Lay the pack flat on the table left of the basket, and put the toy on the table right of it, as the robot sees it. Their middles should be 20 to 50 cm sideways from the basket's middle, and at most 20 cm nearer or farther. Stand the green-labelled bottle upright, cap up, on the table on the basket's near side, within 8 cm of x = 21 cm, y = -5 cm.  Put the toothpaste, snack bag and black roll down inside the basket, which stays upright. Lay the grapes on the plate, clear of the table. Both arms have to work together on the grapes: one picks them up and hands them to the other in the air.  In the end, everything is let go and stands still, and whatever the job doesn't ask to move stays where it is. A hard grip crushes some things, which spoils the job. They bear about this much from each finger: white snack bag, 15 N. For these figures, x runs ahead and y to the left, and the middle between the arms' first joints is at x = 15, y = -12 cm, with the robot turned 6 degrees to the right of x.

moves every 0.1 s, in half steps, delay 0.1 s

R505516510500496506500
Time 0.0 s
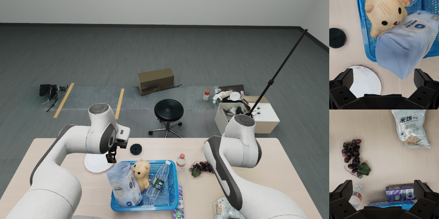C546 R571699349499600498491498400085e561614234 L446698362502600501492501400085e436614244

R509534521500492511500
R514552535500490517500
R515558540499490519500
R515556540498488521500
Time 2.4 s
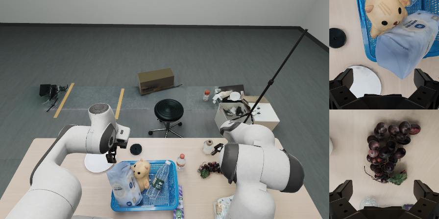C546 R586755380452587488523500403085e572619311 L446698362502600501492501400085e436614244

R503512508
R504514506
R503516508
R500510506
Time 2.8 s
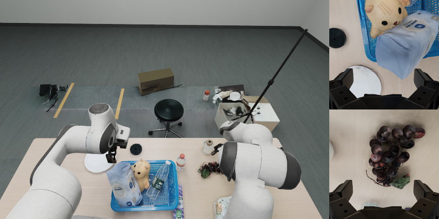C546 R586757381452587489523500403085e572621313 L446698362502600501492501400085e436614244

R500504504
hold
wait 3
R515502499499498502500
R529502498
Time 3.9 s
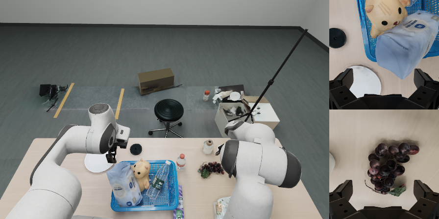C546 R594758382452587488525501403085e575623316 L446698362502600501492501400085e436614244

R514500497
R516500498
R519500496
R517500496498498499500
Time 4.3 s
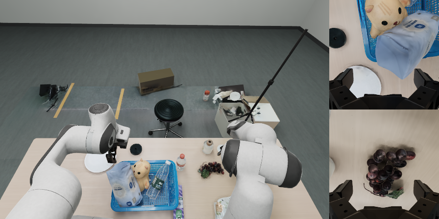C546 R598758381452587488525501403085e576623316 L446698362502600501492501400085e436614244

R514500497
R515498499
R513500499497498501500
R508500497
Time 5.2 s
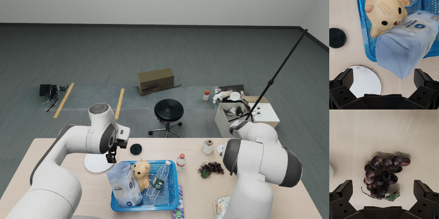C546 R600758381452586486526499404085e577625318 L446698362502600501492501400085e436614244

R474548494
R472554496
R476544495
R480534497
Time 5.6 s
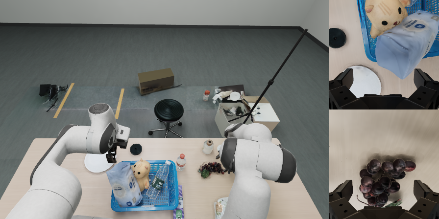C546 R594768379452586486527499404085e576627321 L446698362502600501492501400085e436614244

R484530498
R482532495
R490522498
R497508501
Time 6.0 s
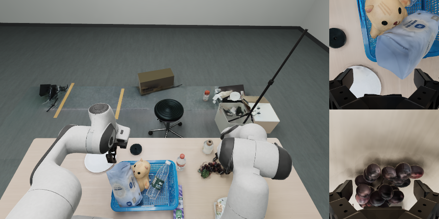C546 R591774378452586486527499404085e576629323 L446698362502600501492501400085e436614244

R503496503503500499460
R502498501502500501460
R500500500500500500460
R499502497500500500469
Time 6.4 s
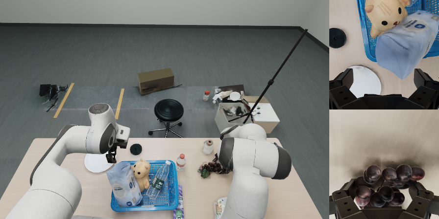C546 R592774379452587487527500404071e576629323 L446698362502600501492501400085e436614244

R498504499500500500470
R498504499500500500470
R498502499500500500470
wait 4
R498478499
R498452499
R500420500
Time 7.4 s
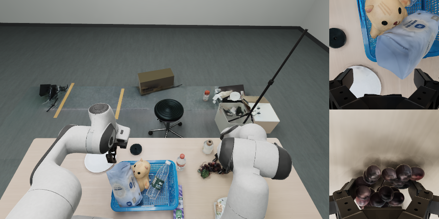C546 R591771379452587486527500404070e575627321 L446698362502600501492501400085e436614244

R504404500
R503442497
R501482496
R501508498
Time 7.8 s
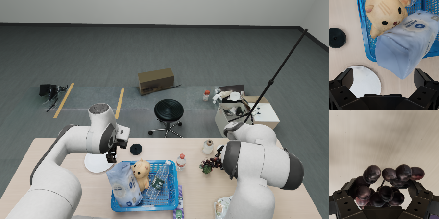C546 R591759378452586487526500404070e574621314 L446698362502600501492501400085e436614244

hold
R503490503
R501492498
hold
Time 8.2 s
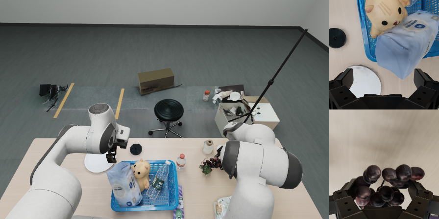C546 R591759379452587487526500404070e574622314 L446698362502600501492501400085e436614244

hold
hold
hold
R492472503
R486442503
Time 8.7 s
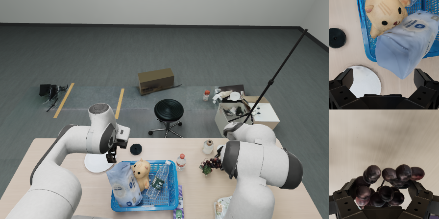C546 R591758379452587486527500404070e574621313 L446698362502600501492501400085e436614244

R487446501
R490450498
R490454498
R482430502
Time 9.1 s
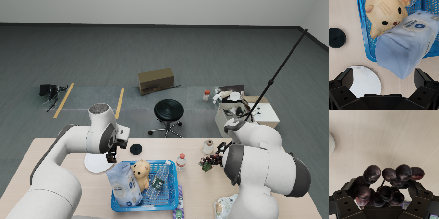C546 R588747379452587486527500404070e573617306 L446698362502600501492501400085e436614244

R487444501
R491454496
R487454499
R480428503500502500490
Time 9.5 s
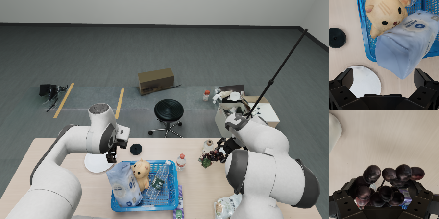C546 R586735380452587486527500404070e572613299 L446698362502600501492501400085e436614244

R487446501
R478466500
R466472504
R444464513
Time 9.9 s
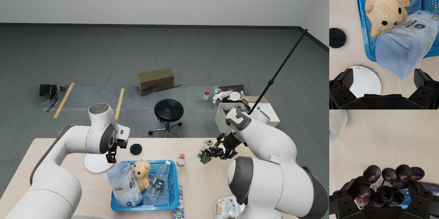C546 R581725381452587487526500403070e571611293 L446698362502600501492501400085e436614244

R437470512
R436494510
R435506513500502500490
R433502517
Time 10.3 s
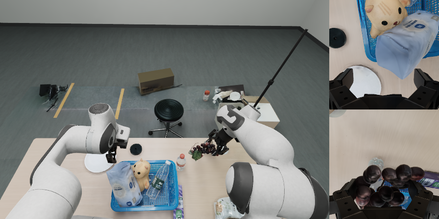C546 R567722384452587487526499403070e568610291 L446698362502600501492501400085e436614244

R434500515
R434498515 L517504513500498496500
R435500513500504500490 L531506525501494492500
R434502515 L548512542500492489500
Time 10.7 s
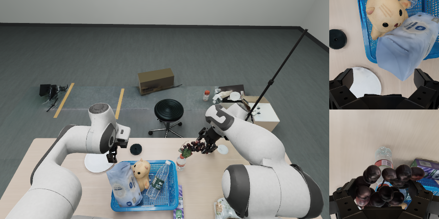C546 R553721387452587487525499403070e566610291 L448698364505600501495501400085e436613247

R434502515 L553514546500490489500
R434502515 L557512548501490487500
R436502516 L555512547501490487500
R435502518 L555512547501490487500
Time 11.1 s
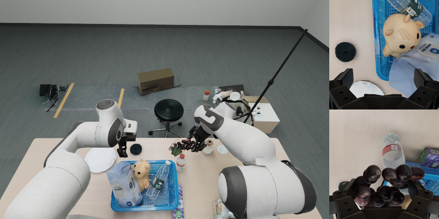C546 R541721389453587488524499403070e564610292 L458700372512599502501502400085e436609256

R435502518 L557512548501492487500
R433502517 L557512548501492485500
R433502517 L555512547501490485500
R433502517499502502490 L553514546501490487500
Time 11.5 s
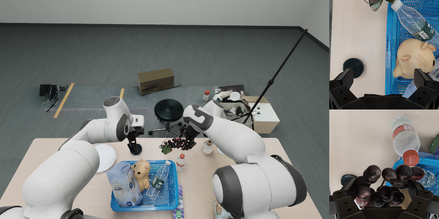C546 R525722393453587488524499403070e560611295 L471703383523597504509502400085e437607267

R435502518 L555512547501490487500
R463502513 L534506528500494494500
R468500511 L527506525500496494500
R468500511 L529506524501494492500
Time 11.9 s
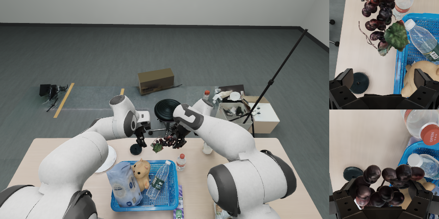C546 R516722395452587488524499403070e558612297 L479705389529596505514501401085e439606276

R455500511500502500490 L537508531499494491500
R471504508 L523510519
R483502506 L515502517501498496500
R486500508 L516500515501496496500
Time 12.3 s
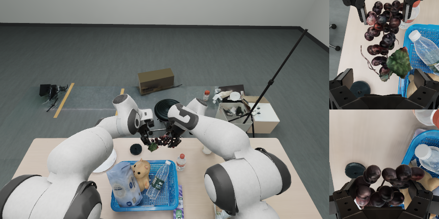C546 R510722396452587488523499403070e556613299 L484706394533594506517501401085e440606281

R478500507 L518506514500496496500
R479502505 L516508515
R485502505 L514504514501498496500
R487502506 L513502511
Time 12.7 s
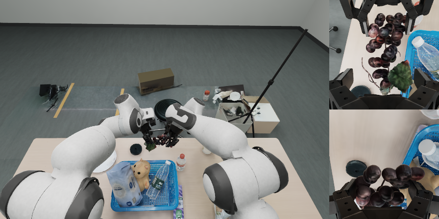C546 R506722397452587488523499403070e555613300 L487707396535594507519500402085e441606283

R484502507 L513504509501498496500
R483502506 L513506511
R490500505 L507504509
R497500503 L504500506
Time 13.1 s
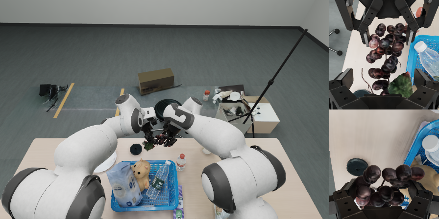C546 R503722398452587488523499403070e555614300 L489707397536593508520500402085e441606285

hold
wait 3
L506518502
L512534502
L518548505
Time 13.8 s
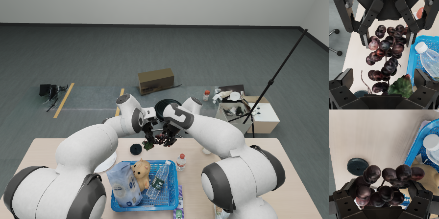C546 R503722398452587488523499403070e555614301 L490710398536593507520500402085e442607287

L518544503
L512526502
L508520501
L507520503
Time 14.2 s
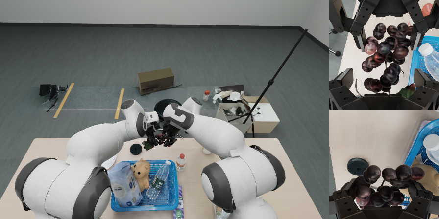C546 R503722398452587488523499403070e555614301 L492717398536593507520500402085e444607291

L510524502
L507514503
L506508502
L504508501
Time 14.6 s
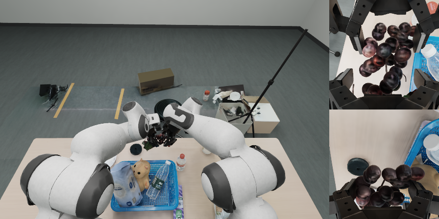C546 R503722398452587488523499403070e555614301 L494720399536593508520500402085e445608294

L506514500
L508516501
L508514501
L504508501
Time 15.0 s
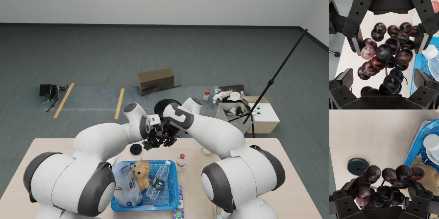C546 R503722398452587488523499403070e555614301 L495723399536593507520500402085e445608295

hold
hold
L502500501501500498460
L502500501501500498460
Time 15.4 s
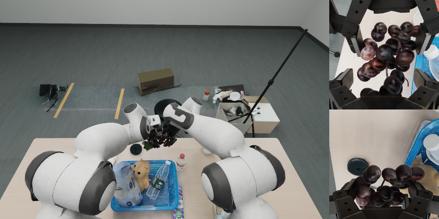C546 R503722398452587488523499403070e555614301 L495723399536593508520500402083e445608296

L500500500500500500460
L498502499500500500462
L499502497500500500470
L498502499500500500472
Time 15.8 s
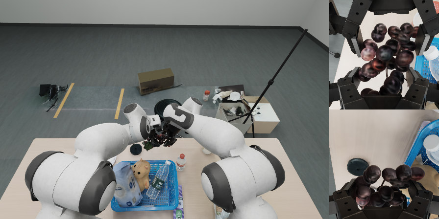C546 R504722398452587488523499403070e555614301 L495723399537593508520500402063e445608296

L498502499500500500472
L500502500500500500472
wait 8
R500500500500502500515
R500500500500502500515
R500500500500500500515
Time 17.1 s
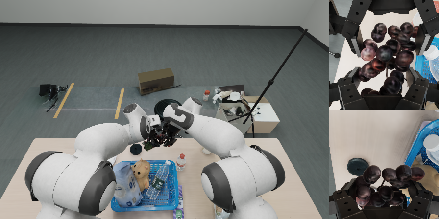C546 R503722398452587488522499402077e555614301 L495723399537593508520500402063e445608296

R502502501502498501508
R503510499 L501492503
R502510501 L502494501
R499504502 L501496498
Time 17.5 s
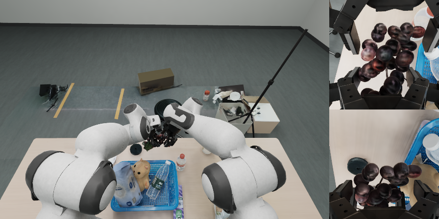C546 R504722398452587488522499403085e555613300 L495724399537593508520500402063e445608296

hold
hold
hold
hold
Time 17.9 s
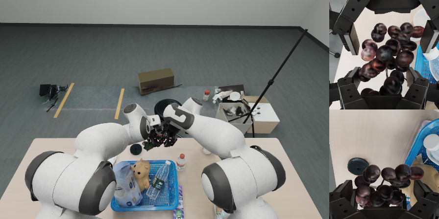C546 R504722398452587489523500403085e555613300 L495723399537593508520500402063e445608296

R507484503
R518468505
R531448503 L480504501
R537440499 L461506502
R520452488500502496460 L441510503
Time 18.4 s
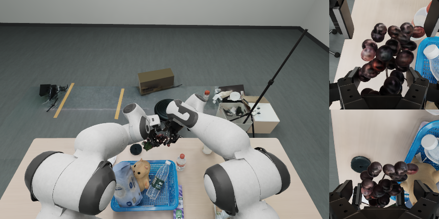C546 R507715399451587489522501403085e556612298 L493724399537593508520500402063e445608296

R505466476501504492460 L437508503
R488486463502504490460 L438508504
R485492460504504489470 L437510503499500502490
R485498460504504489479 L437510503
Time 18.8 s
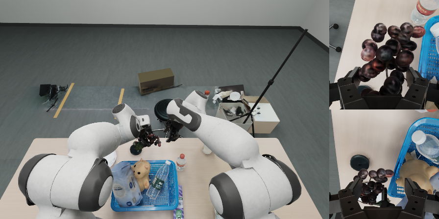C546 R507708394456589492520501402051e558609290 L478726400536593508521500402063e442608295

R485496462504506489489 L437510503
R485496462504506491500 L436510505
R485496462505506491500 L436510505
R485498460504504491500 L438512504
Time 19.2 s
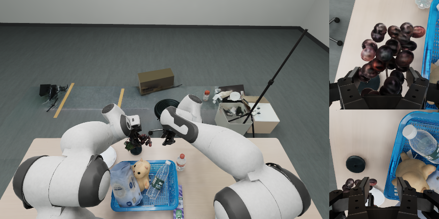C546 R503707387461592496517503401040e558608282 L464728401535593508521500402063e440608296

R485498460504504489500 L438514506
R485496462504506489500 L438518504
R484496464506506490500 L438520504
R485496462504504489500 L439524502
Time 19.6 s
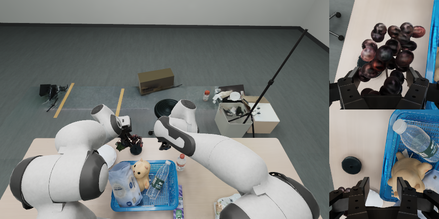C546 R499706379468595500514505401040e559607275 L451731402535593507521500402063e438609299

R485496462504506491500 L441526503
R485496462504506491500 L442530501499500502490
R485496462506504490500 L444530500
R485496462506504490500 L444530500
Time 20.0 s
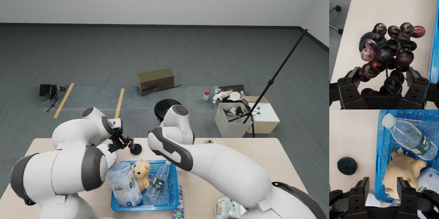C546 R495706371474596503511507401040e560606268 L438736401534594507521499402063e436610303

R484496464505506491500 L442530501
R487498463504506491500 L442532501
R487498463504506489500 L442532501
R485496462504506489500 L442532499
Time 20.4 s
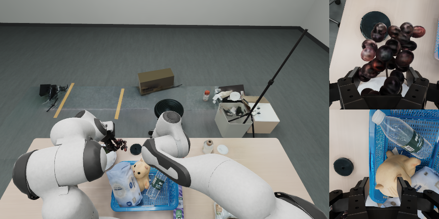C546 R490705364480598507508509401040e560606262 L426743401534594507521500402063e434612308

R487494463504504489500 L442530501
R487494463504504489500 L444530502
R486496465504506489500 L444530502
R488498465505506491500 L449528500
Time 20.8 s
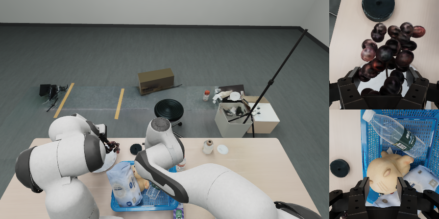C546 R486704356487599511506511401040e561607257 L413749400534594507521500402063e431615314

R492498471505504493500 L457524501500500500490
R496496477502504494500 L465518502
R498498489 L481512504
R499498491501502496500 L484510502
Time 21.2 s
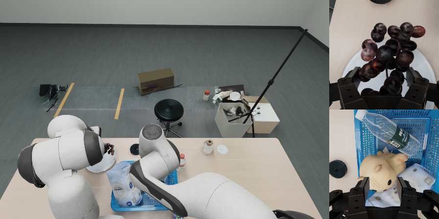C546 R484703351491599513504513401040e561607254 L406752400534594507521499402063e429617318

R499498491502502494500 L485510501
R497498486502502494500 L481512499
R498498489 L483510500
R501498492 L488508504
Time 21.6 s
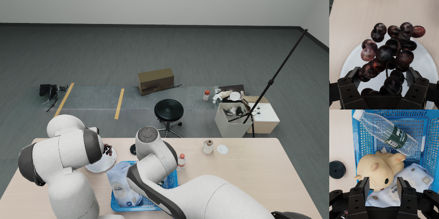C546 R483703350493599514504514401040e560607253 L403754400534594507521499402063e428618319

R501498492501502496500 L488508504502502501490
R500498489 L487508501
R501498492 L487508499
R504498495 L493506502
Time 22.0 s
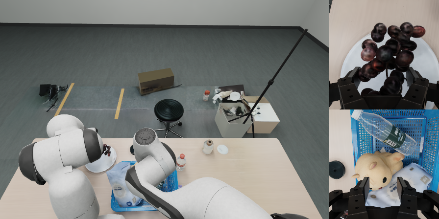C546 R482703348494599514503515401040e560608252 L400755400534594507520500402063e427619320

R505500498 L497504503
R505500498 L500502504
R505500498
R504500500
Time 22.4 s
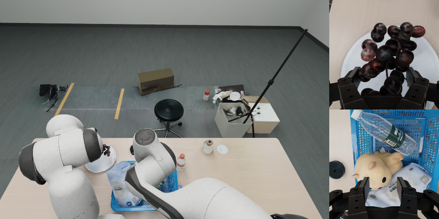C546 R482703348494599514503514401040e560608252 L400755400534594507520500402063e427619321

R503498499
hold
hold
hold
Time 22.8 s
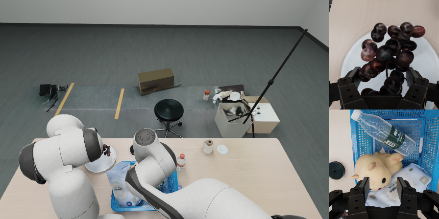C546 R483703348495599514503515401040e561608252 L400755400534594507520500402063e427620322

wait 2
L497520497
L495538496
L493552495501500503490
L496546499
L498534499
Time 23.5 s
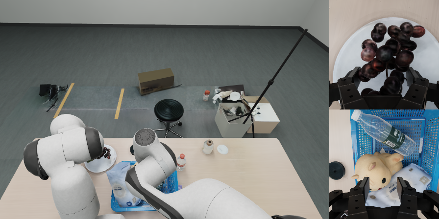C546 R483703348495599514503515401040e561608252 L399764399532594507520501402063e426623326

L498518499
L497516501500502500490
L503514503
L504520501
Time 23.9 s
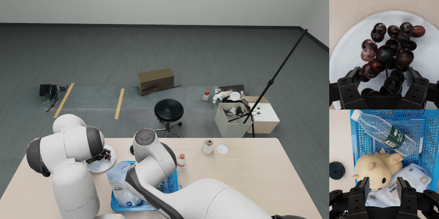C546 R483703348495599514503515401040e561608252 L399768399533594507519501402063e425625328

L500512500
L500506500
L504508501
L506512502
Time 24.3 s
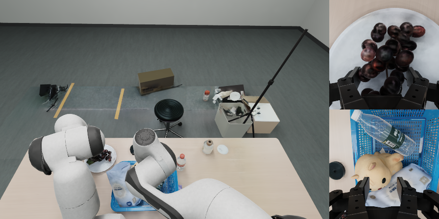C546 R482703348495599514503515401040e561608252 L400771399533594507519501402063e425626330

L506516502
L502510501
L502506501
L502506501
